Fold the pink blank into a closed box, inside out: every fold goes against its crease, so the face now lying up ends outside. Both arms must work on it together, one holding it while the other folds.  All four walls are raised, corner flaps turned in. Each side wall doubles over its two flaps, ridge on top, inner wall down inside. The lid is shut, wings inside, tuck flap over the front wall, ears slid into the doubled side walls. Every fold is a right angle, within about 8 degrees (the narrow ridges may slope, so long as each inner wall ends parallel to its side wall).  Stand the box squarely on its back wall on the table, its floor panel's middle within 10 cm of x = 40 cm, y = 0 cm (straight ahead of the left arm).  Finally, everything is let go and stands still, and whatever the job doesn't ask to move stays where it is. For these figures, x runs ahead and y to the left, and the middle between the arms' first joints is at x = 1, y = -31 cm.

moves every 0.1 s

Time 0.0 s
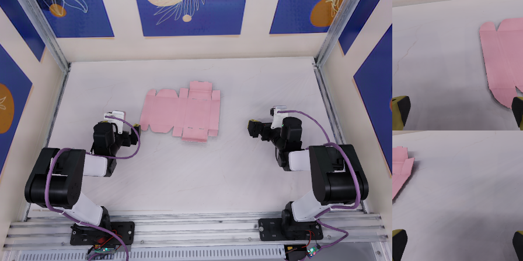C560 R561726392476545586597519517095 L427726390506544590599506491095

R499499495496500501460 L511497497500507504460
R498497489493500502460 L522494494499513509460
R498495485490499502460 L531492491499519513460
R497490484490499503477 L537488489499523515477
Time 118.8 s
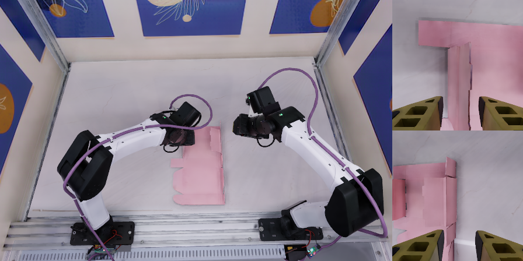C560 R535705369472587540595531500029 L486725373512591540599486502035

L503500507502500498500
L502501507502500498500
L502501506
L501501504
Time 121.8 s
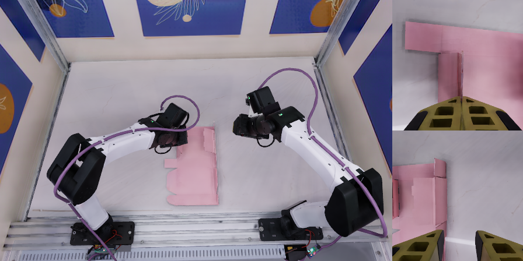C560 R535705369472587540595531500029 L480727375524588542596472504001

R487507502501500496520 L482500501501502478499
R475514504501500492520 L488502499501503479499
R472515506501500491511 L493503498501504483499
R470512512504502491500 L493505498501503485499
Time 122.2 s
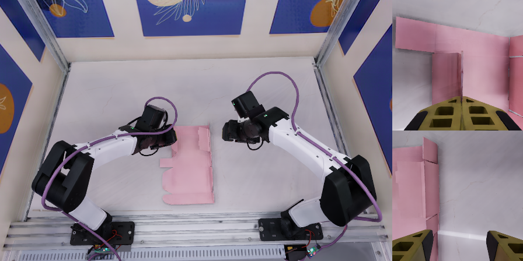C560 R528712367478592533597523502049 L476727375543580543587451504001

R472504518507504492500 L492508497500503486499
R471502519508504493500 L491509497500502488499
R479498517508504496500 L492509497500502493499
R483497517508504497500 L491510497500501495499
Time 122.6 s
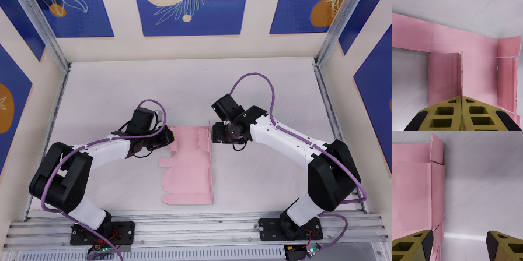C560 R521717368486593534599514502049 L475728375555572542579439501001

R485496516508504497500 L490512497500500496499
R482497516508503497500 L490513497499500497499
R483498513507502497500 L490513497499499498499
R486497513507503498500 L489514497498499499499
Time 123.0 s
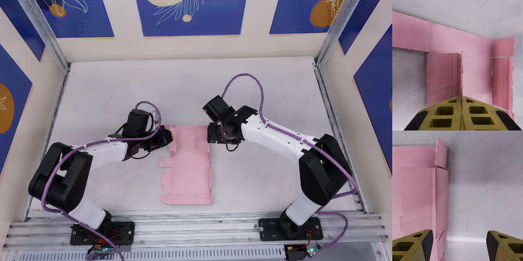C560 R517719370491593535600509501049 L474728375561567543574433500001

R487495513506503498500 L490515498
R487495512506502499500 L489516498498499500499
R488497511506502498500 L490517497498499500499
R489498508505502498500 L490517497498499500499
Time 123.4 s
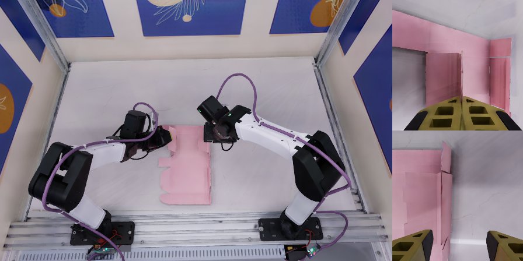C560 R515719371493593536600507501049 L474728375564564543571430499001

R491497508505502499500 L490517497497499502499
R494495508505502500500 L491517497497499503499
R496493508505502500500 L491517497497498504499
R496493508505501500500 L491517497497498505499
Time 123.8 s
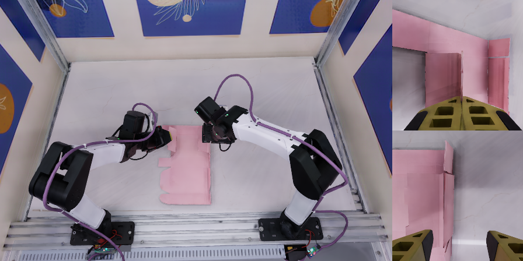C560 R514720371494593536600506500049 L474728375565563543570428499001

R496493508505501500500 L491517497497498505499
R496493508505501500500 L491517497497498505499
R496494507504501500500 L491516497497498505499
R496496505503501500500 L491516497497498505499
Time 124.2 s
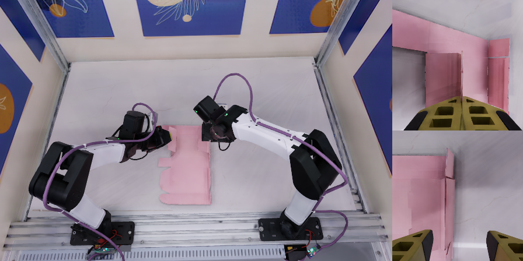C560 R513719372495592539600506500049 L474728375565562543570428499001

R497499504 L491516497497498505499
R498500502 L491516497497498505499
L491516497497498505499
L491516497497498505499
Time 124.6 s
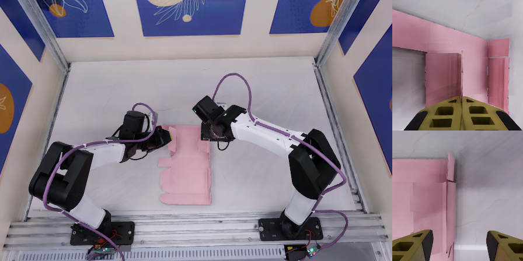C560 R513719373495591540600506499049 L474728375565562543570428499001

L491516497497498505499
R489502500500500503515 L491516497497498505499
R480505500500501505515 L491516497497498505499
R471508501500501506508 L491516497497498505499
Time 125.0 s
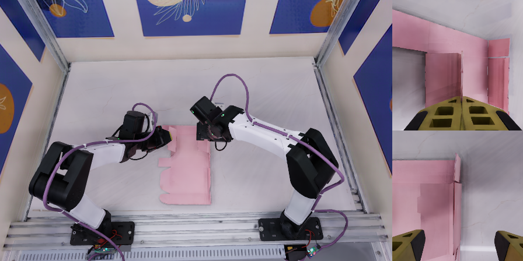C560 R509719373494591541600507499063 L474728375565562543570428499001

R468509501499502507500 L491516497497498505499
R477506501499502506500 L491516497497498505499
R488502500499501505500 L491516497497498505499
R496509499499501503500 L491516497497498505499
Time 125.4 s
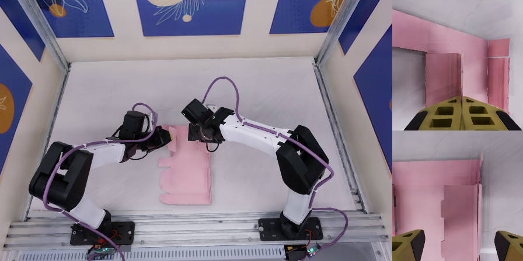C560 R503721374491590542599511498063 L474728375565562543570428499001

R499518498 L491516497497498505499
R500527497 L491516497497498505499
R504537495497499500500 L491516497497498505499
R504531494497499500500 L491516497497498505499
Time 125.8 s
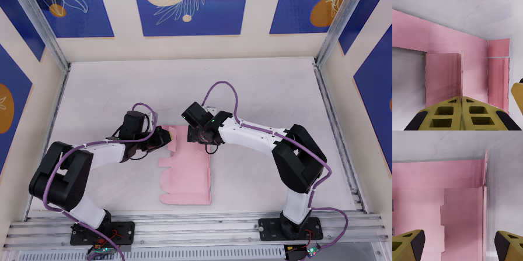C560 R502726375490590543599513497063 L474728375565562543570428499001

R504520495 L491516497497498505499
R507508496498499498488 L491516497497498505499
R513503496497499495488 L491516497497498505499
R520502495497499491493 L491516497497498505499
